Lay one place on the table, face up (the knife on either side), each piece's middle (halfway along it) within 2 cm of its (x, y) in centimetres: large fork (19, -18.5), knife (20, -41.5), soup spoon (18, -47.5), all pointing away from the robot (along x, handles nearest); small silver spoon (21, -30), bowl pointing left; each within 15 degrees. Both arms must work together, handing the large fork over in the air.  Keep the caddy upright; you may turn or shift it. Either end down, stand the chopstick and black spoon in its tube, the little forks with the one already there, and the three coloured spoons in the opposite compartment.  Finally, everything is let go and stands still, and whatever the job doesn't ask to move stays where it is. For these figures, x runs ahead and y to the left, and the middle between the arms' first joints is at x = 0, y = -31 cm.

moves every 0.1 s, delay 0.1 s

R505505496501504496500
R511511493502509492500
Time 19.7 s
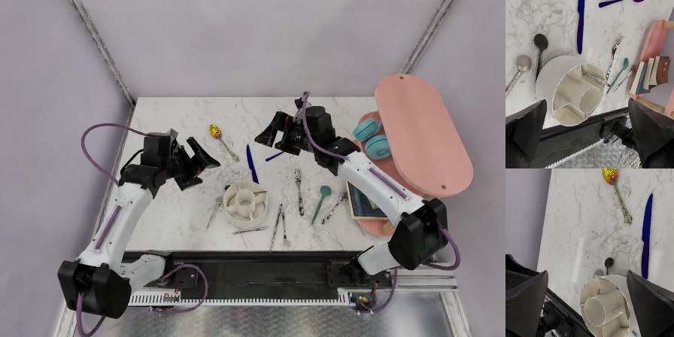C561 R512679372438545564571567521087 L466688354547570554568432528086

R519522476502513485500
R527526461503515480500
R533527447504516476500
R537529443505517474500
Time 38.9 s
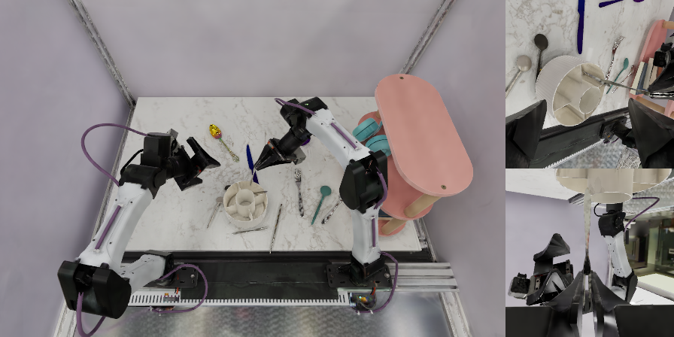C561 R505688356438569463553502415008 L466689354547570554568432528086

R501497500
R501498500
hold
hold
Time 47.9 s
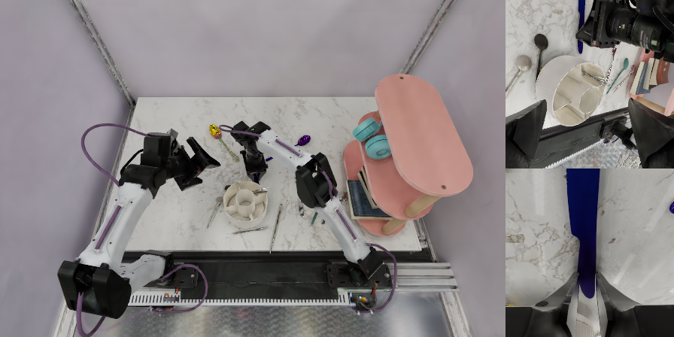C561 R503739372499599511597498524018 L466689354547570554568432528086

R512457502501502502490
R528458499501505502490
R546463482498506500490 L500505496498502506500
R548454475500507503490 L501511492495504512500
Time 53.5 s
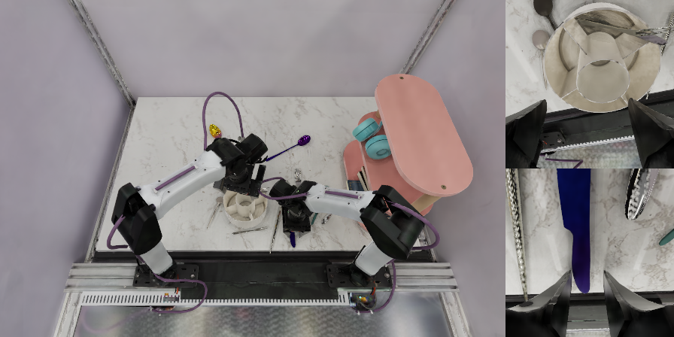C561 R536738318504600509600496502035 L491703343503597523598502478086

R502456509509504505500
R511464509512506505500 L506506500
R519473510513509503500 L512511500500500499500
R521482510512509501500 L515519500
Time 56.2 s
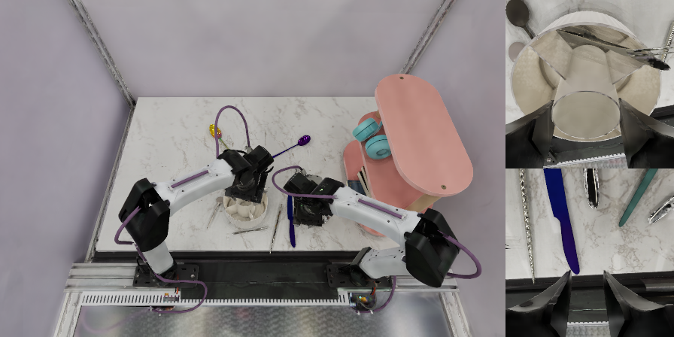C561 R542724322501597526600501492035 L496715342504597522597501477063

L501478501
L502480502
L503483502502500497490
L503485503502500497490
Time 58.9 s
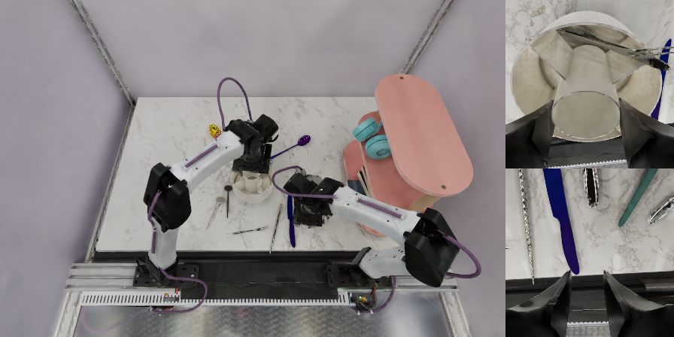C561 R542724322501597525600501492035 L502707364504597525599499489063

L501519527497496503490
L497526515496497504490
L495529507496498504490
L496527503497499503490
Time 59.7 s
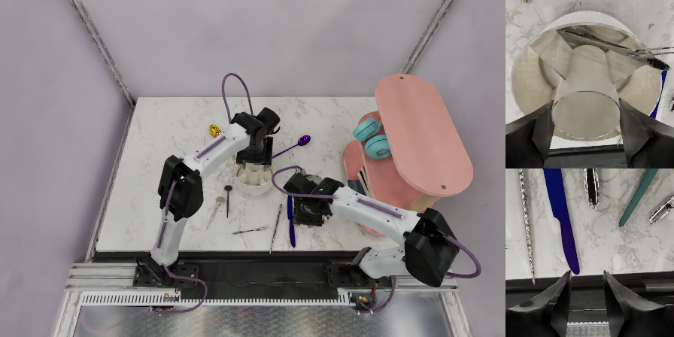C561 R542724322501597525600501492035 L503712373502597524600500493063

L497517503
L497517502
L497517502498500502490
L497516501498500502524
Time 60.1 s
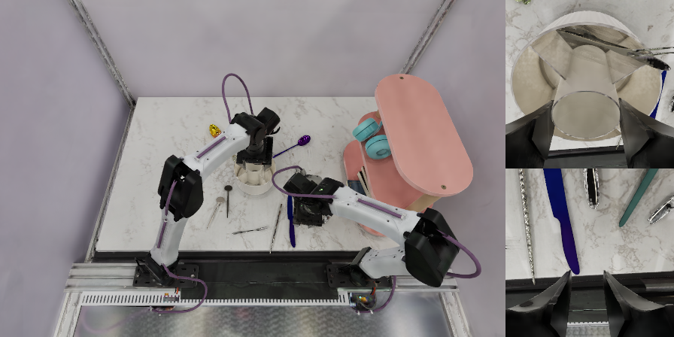C561 R542724322501597525600501492035 L503713373502597525600500494063

L497513501498500502524
L499508500499500501523
L499506499
L498506498
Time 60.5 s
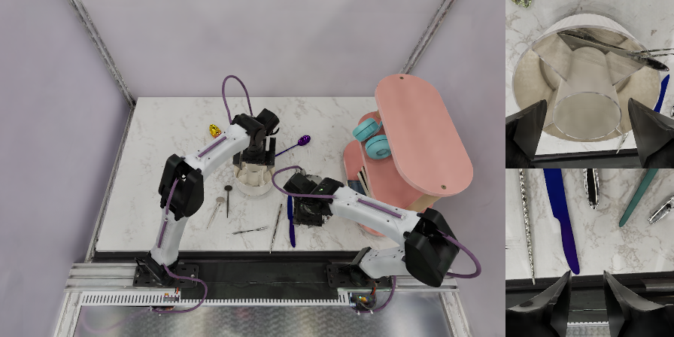C561 R542724322501597525600501492035 L503715374502597524600500494086

L498505497
L498503498
L494493493497500503500
L490484488495500505500
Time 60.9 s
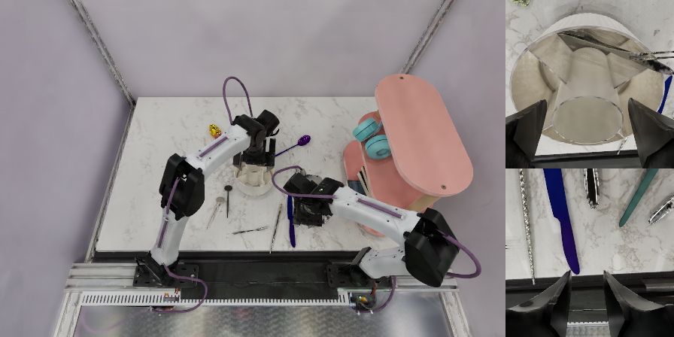C561 R542724322501597525600501492035 L503717374501597523600500494086

L495469494497500503500
L502455502501500499500
L501454497508499497500
L495460484511498497500
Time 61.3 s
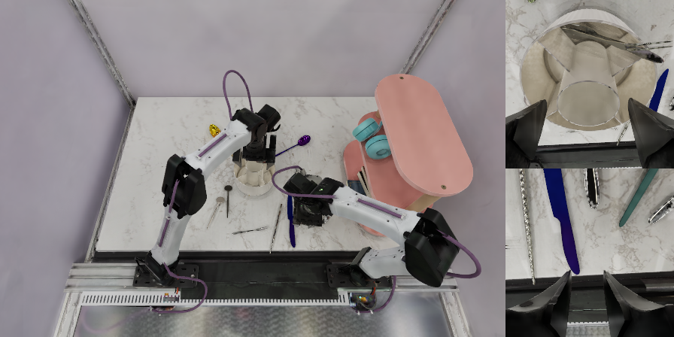C561 R542724322501597525600501492035 L503710374501597523600501494086

L484475467513496499484
L482475464518495497484
R493501507499503500500 L484478463524495494475
R485503515499507500500 L484483466527494492486
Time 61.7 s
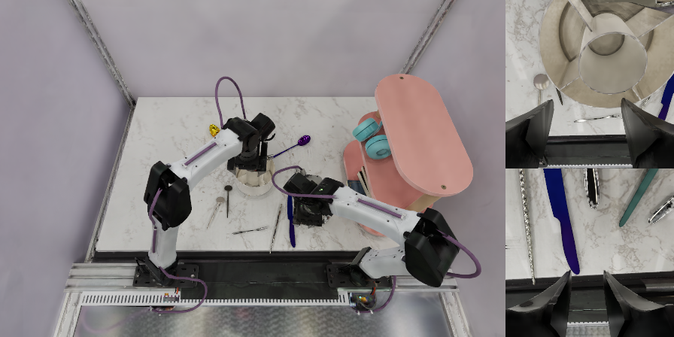C561 R542724322501597525600501492035 L496708363497596527600504496069

R470506530500511499500 L483499472528493491477
R455505544503515501500 L484510478528492490485
R453506549505515501495 L488525488526492490476
R460508546506514501495 L492534496524493490485
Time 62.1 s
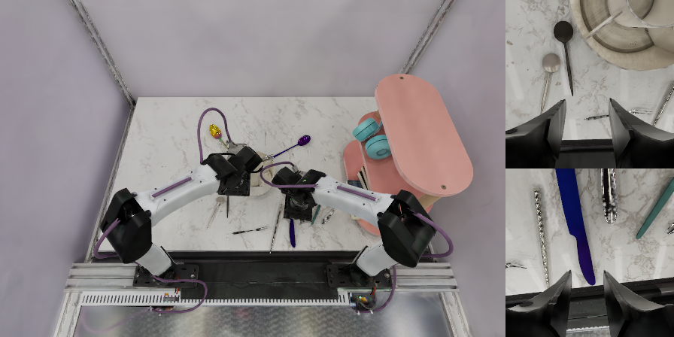C561 R534728329506598521599497485034 L486713347498590544600502499042

R475509532506510500493 L495535503520493492486
R486509521505507500500 L497532507517494494495
R493504513505505500500 L499519508513495496500
R495499510504504500500 L499512507510496498500
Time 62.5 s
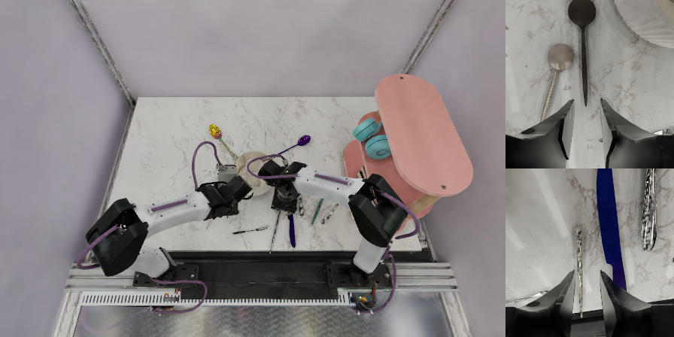C561 R526733337508597521597497478027 L479729342496585553600503503026

R497496509504503500500 L502503507507497498500
R498495508504503500500 L503498506506498499500
R498495508504503500500 L504495505505499499500
R498495508504503500500 L504494505505499499500
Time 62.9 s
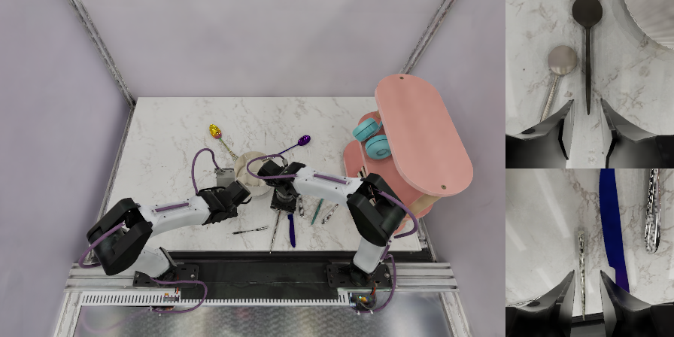C561 R526734337508597522597498476027 L478733342496583555600502505026

R498495507503502500500 L504494504505499499500
R498496505 L503495504504499499500
R499498503 L502495503504499499500
L501496502
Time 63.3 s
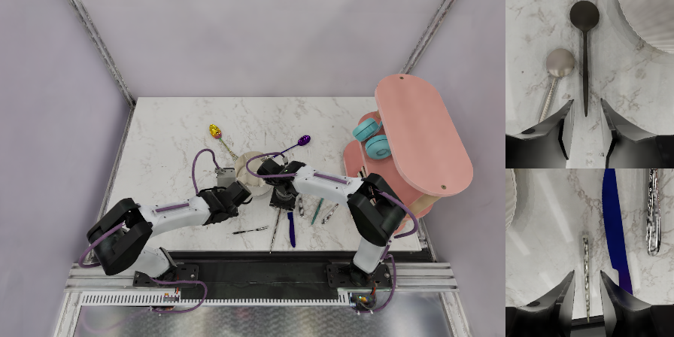C561 R525733339508597525597499474027 L479732343496582557600501505026

L501497501
L501497501
L501498501
L500498501
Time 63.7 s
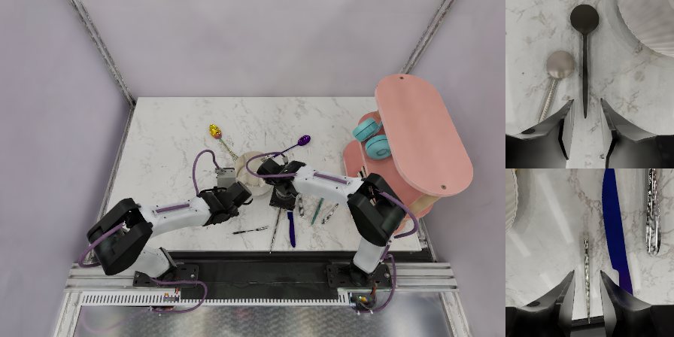C561 R525733339508596525597499474027 L479732343496581559600501506026

hold
hold
hold
hold
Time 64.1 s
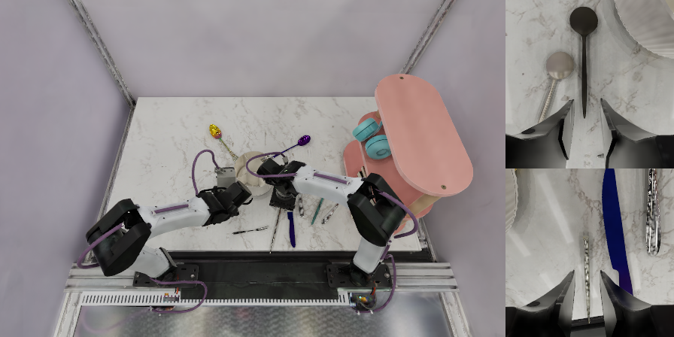C561 R525733339508596525597499474027 L480731343496580559600500506026

hold
L498506498
L497512495500502500500
L497515495
L498514497
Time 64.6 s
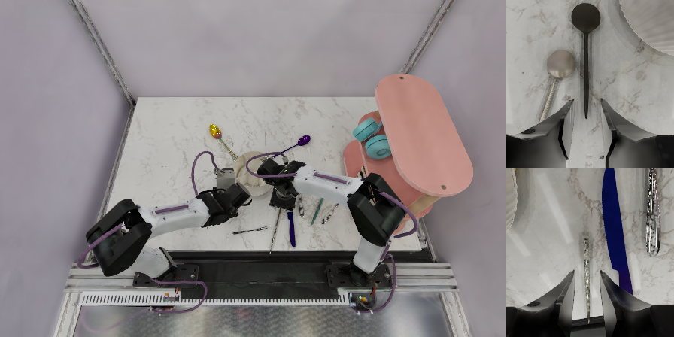C561 R525733339508596525597499474027 L478733342496581559600501506026

L503509501
L505507502
L503508501
L502510500
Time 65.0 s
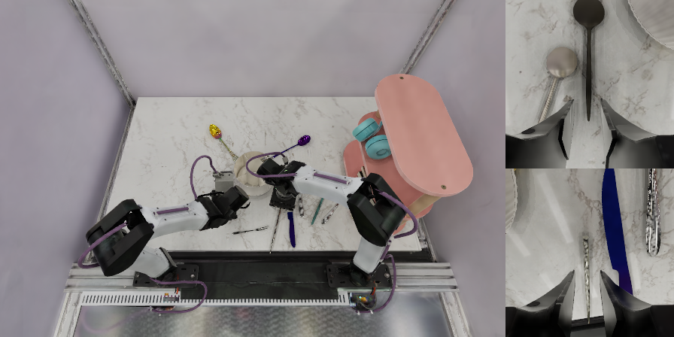C561 R525733339508596525597499474027 L478735342498580560600499506026

L500511499498501502500
L500511499498501502500
L500509498498501502500
L500507498
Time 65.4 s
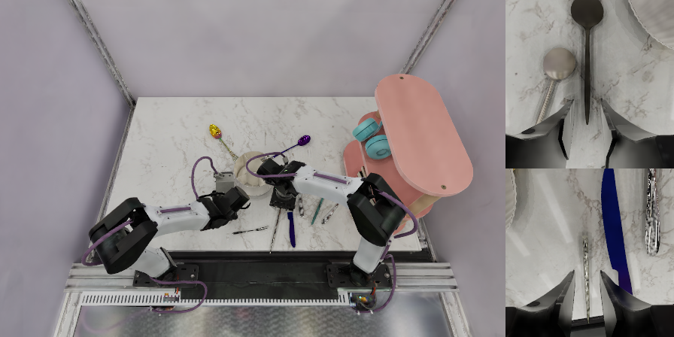C561 R525733339508596525597498474027 L478737342497580560600499506026

L500506498
L500505498
L500505498
L500505498
L500503498499501501474
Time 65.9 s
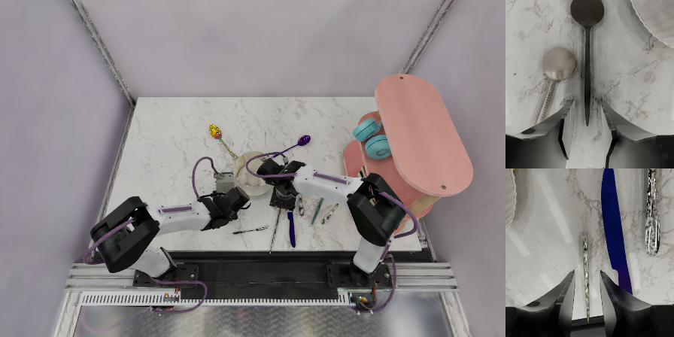C561 R525733339508596525597498474027 L478738342497580560600499506026

L500503498499501501474
L500503498498501501484
L499503497
L499503497
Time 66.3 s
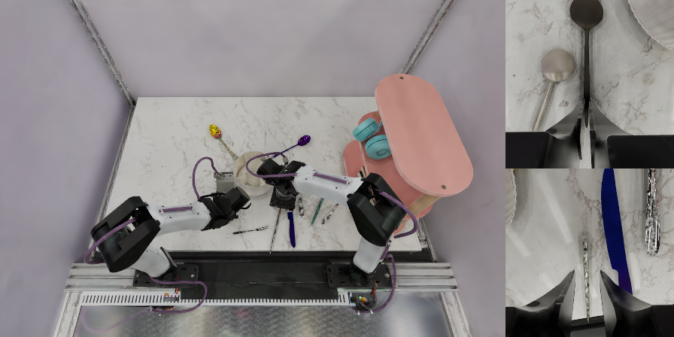C561 R525733339508597525597498474027 L479738343497579561600499506004

L499503497
L494498493496501504496
L488493489494501506496
L487480484490501505496
L488468481487500503496
L492454485481492493496
L497445492477482483496
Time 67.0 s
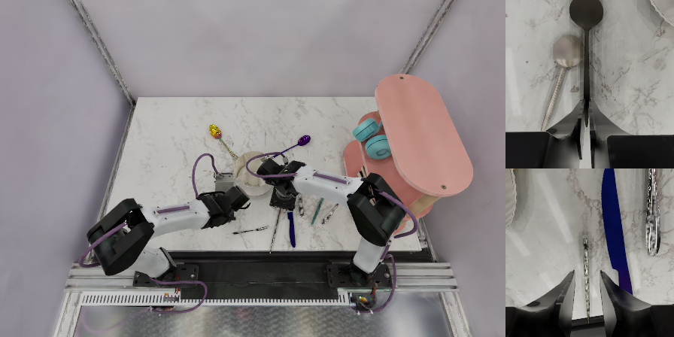C561 R525733339508597525597498474027 L476734339494584554600504504004

L497441499474475478496
L498441499472472477496
L504439498471474477496
L509437500470474476496
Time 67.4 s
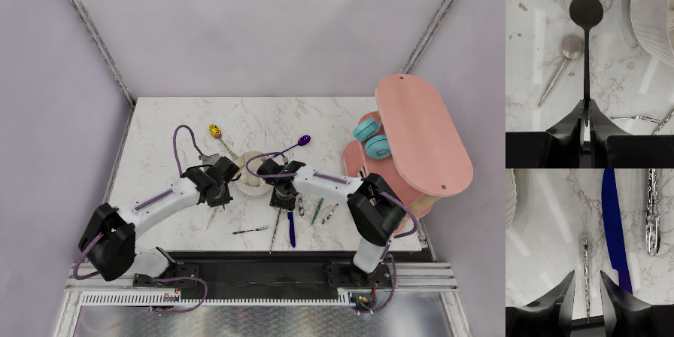C561 R525733339508597525597498474027 L476717344502593536595488527004

L512439502469474476496
L513439503469474475496
L515441503470475474496
L517441503470475473496
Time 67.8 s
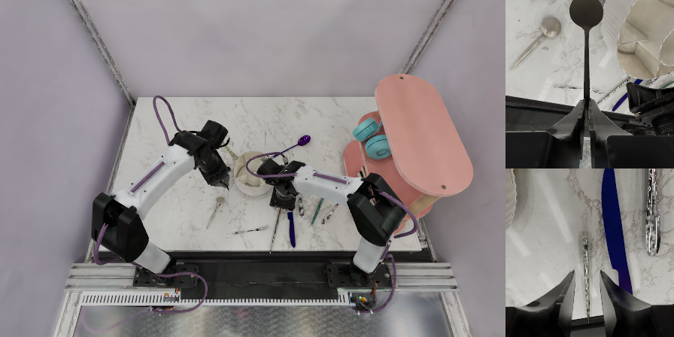C561 R525733339508597525597498474027 L479700352516597517581477554004

L520445505470476473496
L523447507469476472496
L528451511470478471496
L532454514471479469496
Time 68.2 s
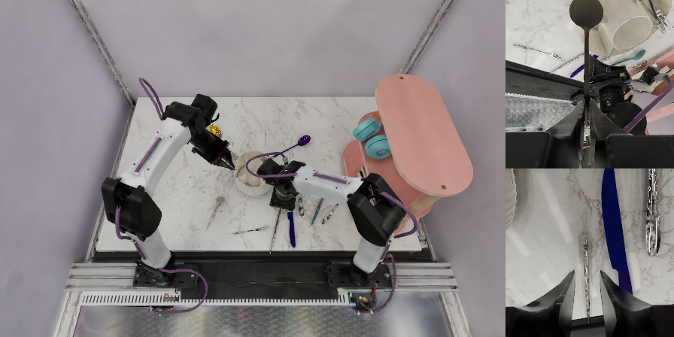C561 R525733339508597525597498474027 L483688360537593501560476576004

L533459515470480469496
L534462516469482470496
L530467514471484473496
L527471514473486475496
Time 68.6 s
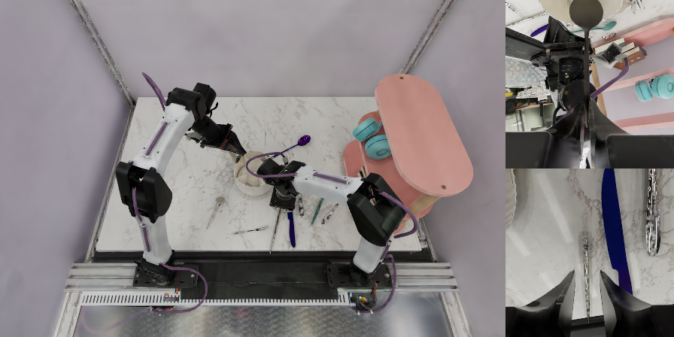C561 R525733339508597525597498474027 L492683368559580488540484590004

L519478510478489480496
L514482510482491483496
L509485508487493487496
L506487506490494489496
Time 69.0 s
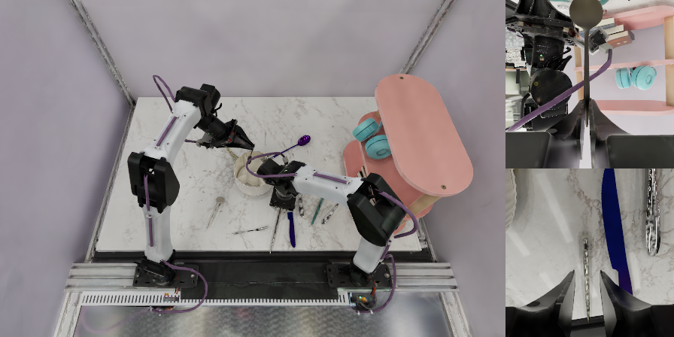C561 R525733339508597525597498474027 L498685372570568479530498595004

L503484504494495490496
L502482502496496491496
L500483501496496492496
L499484499496497494496
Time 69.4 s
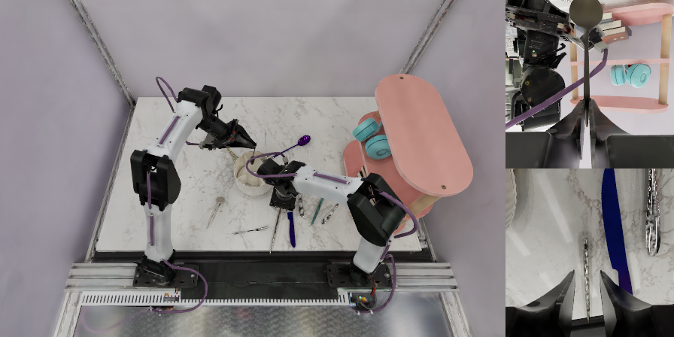C561 R525733339508597525597498474027 L499685373573565479528500596004

L498485499496497494496
L498485499496497494496
L498486498497498495496
L499488497498499496496
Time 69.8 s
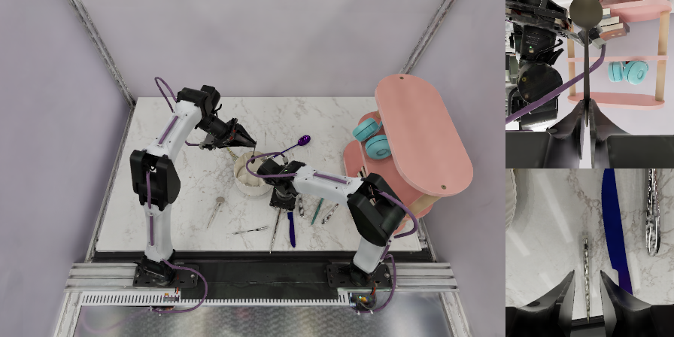C561 R525733339508597525597498474027 L499684374575563479526501597004

L500490496
L501492496
L500494497
L499495497
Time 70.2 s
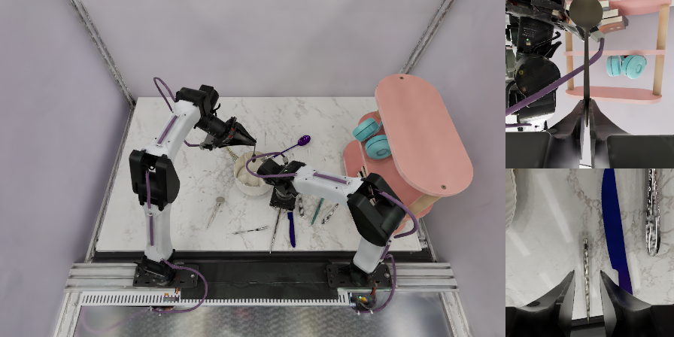C561 R525733339508597525597498474027 L499683374577560479525502597004

L499496497
L499496498
L500497499
hold
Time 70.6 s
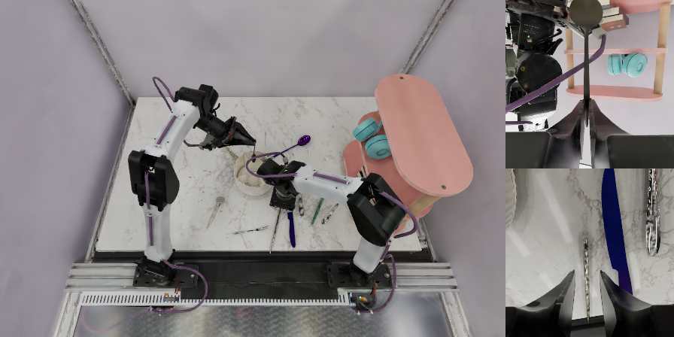C561 R525733339508597525597498474027 L499681374577560479525502597004

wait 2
R499506499 L501509504503500500496
R498512498 L502516508505500499496
R498515499 L503528508506500499496
R498517498 L503537508506500499496
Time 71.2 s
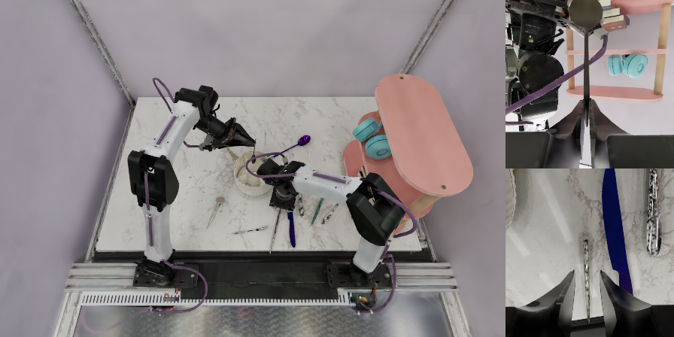C561 R525734339508597525597498474027 L499683373577560478525502597004

R500515498 L502541507505500499497
R500513498 L502540507505500499496
R500511498 L502538506504500499496
R500511498 L501536504503500500496
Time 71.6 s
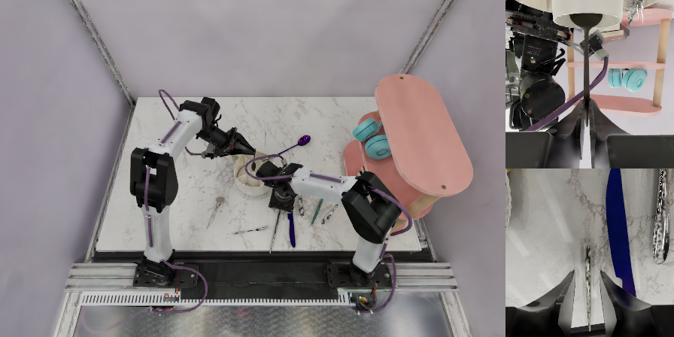C561 R524737340508597525597498474027 L499695373577560478525503597004

R501511497 L501533503
R501511497 L500530502501500501496
R502509497 L500526503
R502508497 L501524504
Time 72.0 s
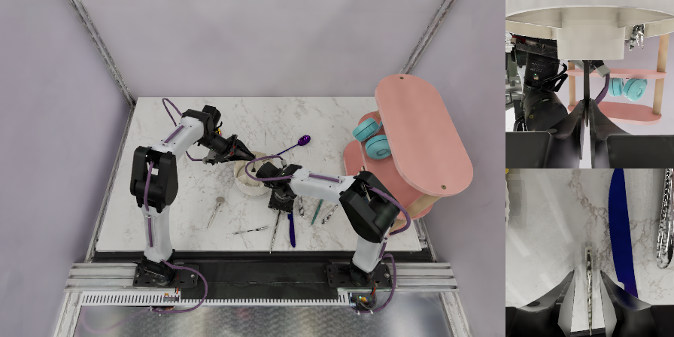C561 R524738340508597525597499474027 L499703372577560478525503597004

R502506497 L501521504
R502506497 L501519503
R502506497 L500516503500500501523
R502506496 L500516502499500501523
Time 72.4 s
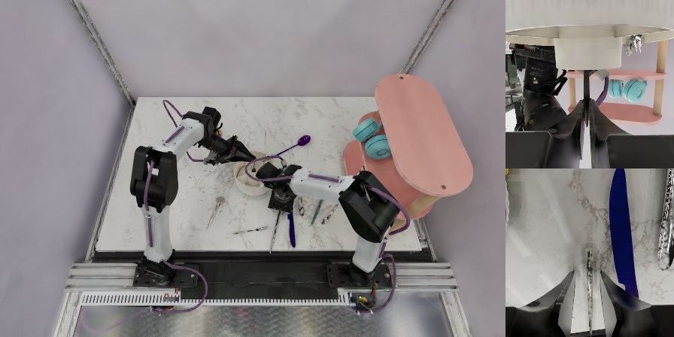C561 R524739340508597525597499474027 L499704373578560479525501597005

R502505497 L500516502499500501521
R500503498 L500516502
R500502499 L500515501
R500502499 L500512502
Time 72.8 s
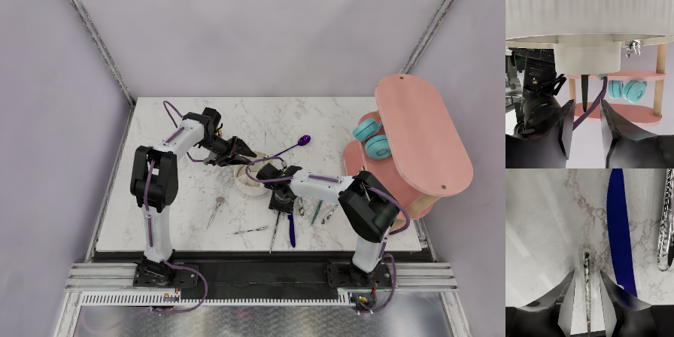C561 R524739339508597525597498475027 L499706373578560479525501597027

R500502499 L500508501
R500502499500500500473 L500504501
R500502499500500500473
R498502500500500502482
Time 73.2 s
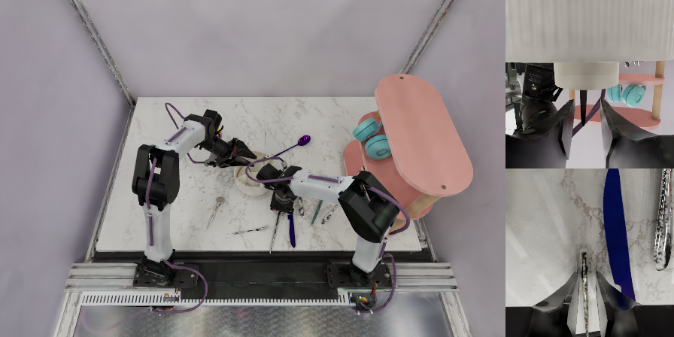C561 R525739339509596525597497475012 L499708373577560479525502597027

R498502500500500502494
R497502500500500502494
R498502500500500501494
R497502500 L490500497500502501500
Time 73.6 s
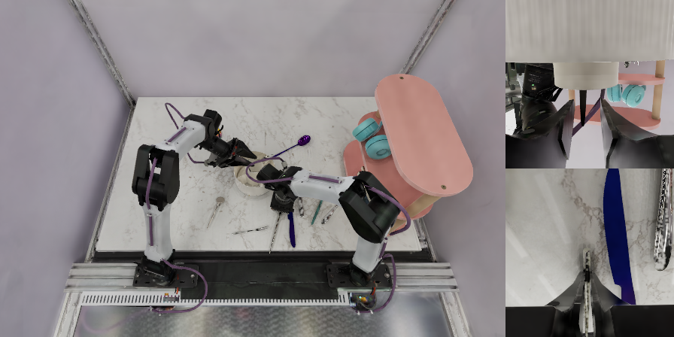C561 R525739339509596525597498475006 L499708373577560479525502597027

R497502500 L480500495500504501500
R498502500 L465500498502506501500
R498502500 L454500501504508501500
R498502500 L454504495515517505500
R498502500 L460507484524527509500
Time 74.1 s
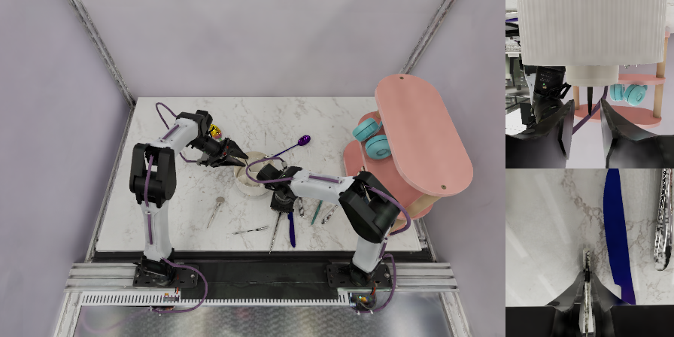C561 R525739339509596525597498475006 L490709374576561478528500596027

R502494496498500500494 L469507472529535512500
R505486493497500498494 L473505468530538512500
R505469500502500497494 L474500468530539511500
R504452508508500497494 L475495467530540511500
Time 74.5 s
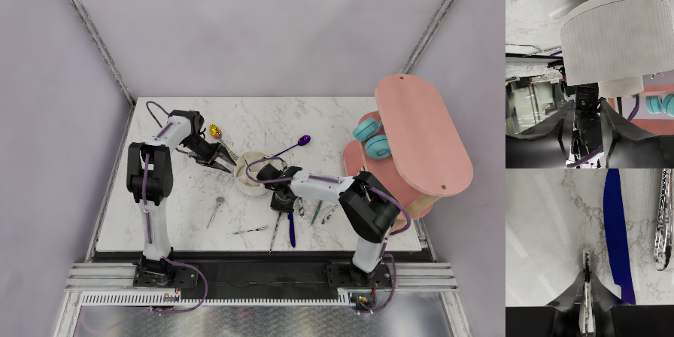C561 R525739339509596525597497475006 L480714370564573474552485584027

R503429522522498497494 L476495466528541511500
R501410536536496497494 L476498465526542511500
R498401544544492496494 L476503468524542511500
R495400548547490495494 L475506471524542512500
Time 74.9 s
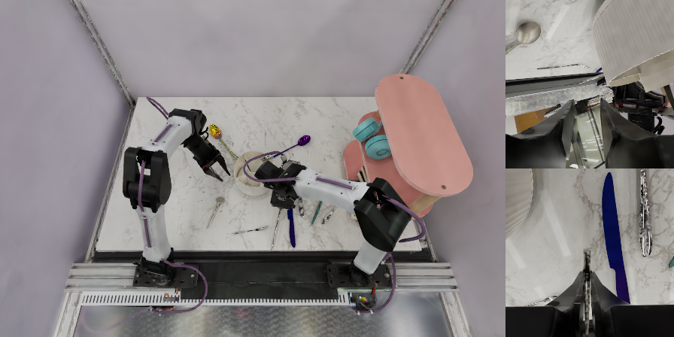C561 R525726341510591540598499479006 L475714362547584474579473555027

R491401553548491494494 L476507476525542511500
R487399556549492494494 L478507481526541510500
R483392555550494496494 L482505485525539508500
R481385553551495498494 L485505487523536506500
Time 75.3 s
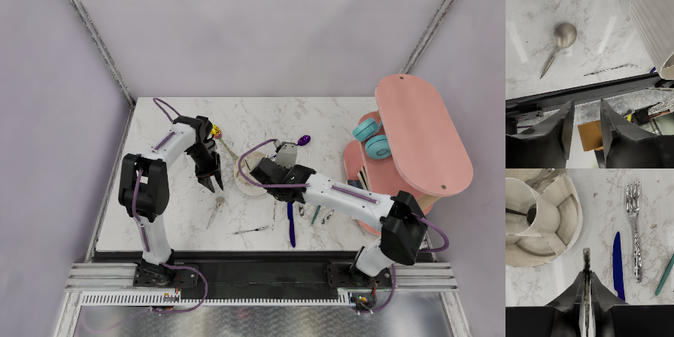C561 R520705352505568573600501491006 L471717353529593476595475517027

R483384546550497499494 L488503490520529505500
R485383541548499501494 L490502493517523504500
R487396533543501502494 L492500498514517503500
R489410527537501503494 L494499501512514503500
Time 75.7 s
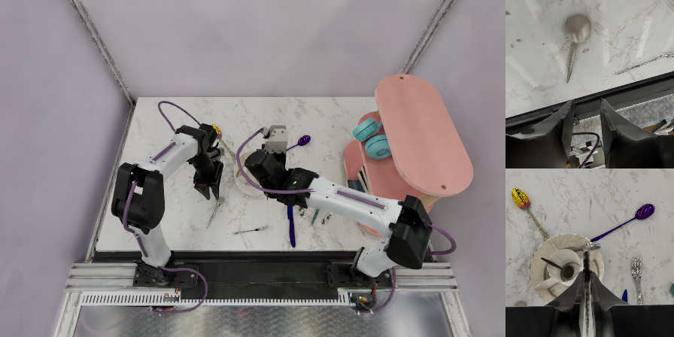C561 R512683363499533594600500501006 L468719347519596482597478489027

R493429521531503503494 L496498503510510502500
R495442519526504503494 L498497503508507502500
R495456518522504503494 L499495503506505501500
R494469516519504502494 L499494503506504500500
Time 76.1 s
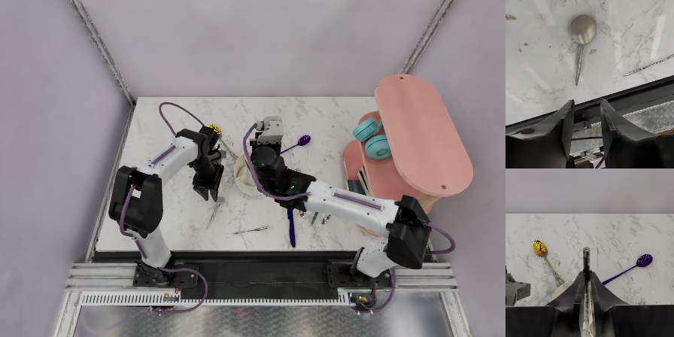C561 R508668369498506600600501502006 L467720346516598485596481482027

R495478514516503502494 L500494502505504500500
R497480512514503503494 L500494502505504500500
R498481510512502504494 L500494502504503500500
R499484509511502505494 L500496501503502500500
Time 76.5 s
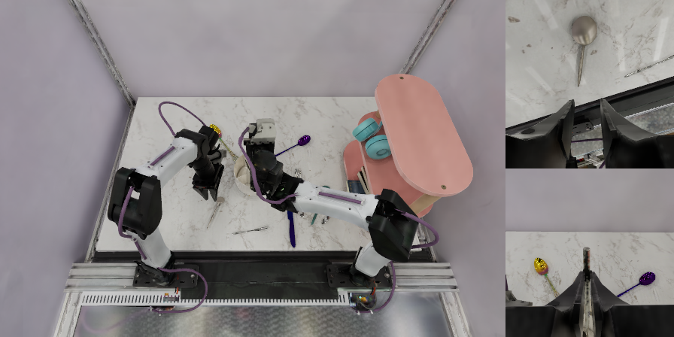C561 R505668373499494600600500501006 L467719347516598488596482479027

R501492507508501502494
R502499505505501499494
R503497504503501498494
R502491503
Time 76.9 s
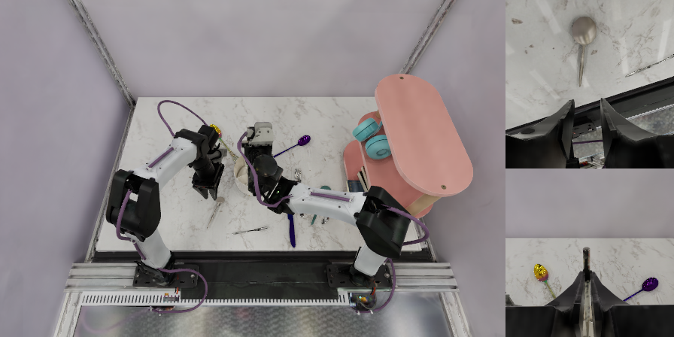C561 R504670374500489599600499500006 L467718347516598490596482477027

R503487503503501501494
R503487503503501502494
R503488503502501502494
R503489503
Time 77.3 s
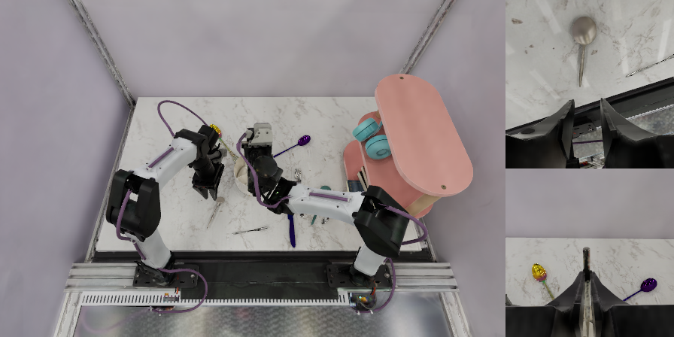C561 R504670374500488599600498500006 L467719347516598490596482477027

R502490502
R501490502
R501490502
R501490502
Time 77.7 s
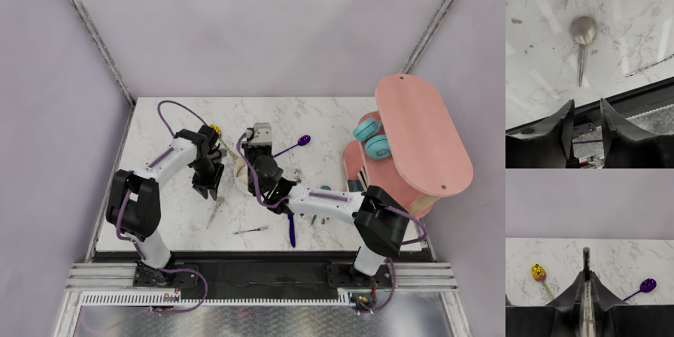C561 R504670374500488599600498500006 L467719347516598490596482477027

R501491502
R501493501
R502496501
R502498500
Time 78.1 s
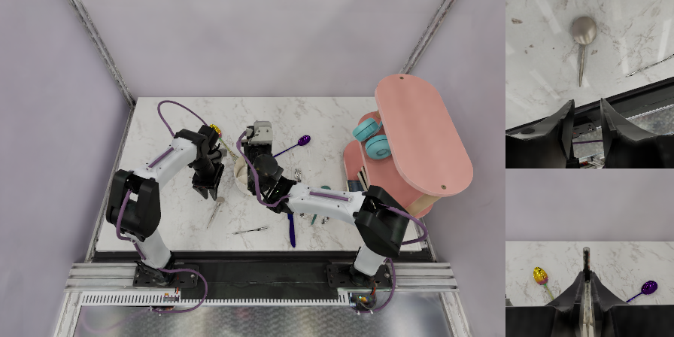C561 R504668375500487599600499500006 L467719347516598490596482477027

R502498500
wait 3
R501502498503500503494
R501505497505500506494
R501516495506500506494
R500532493505499504494
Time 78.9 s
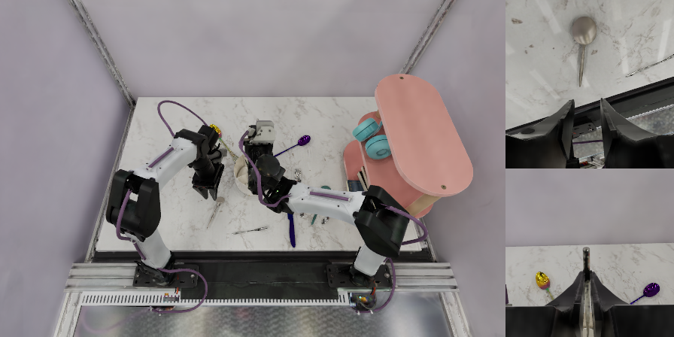C561 R504667375501484599600504499006 L467719347516598490596482477027

R498545493503499501494
R496552493
R496553493501499497494
R496550491501499497494
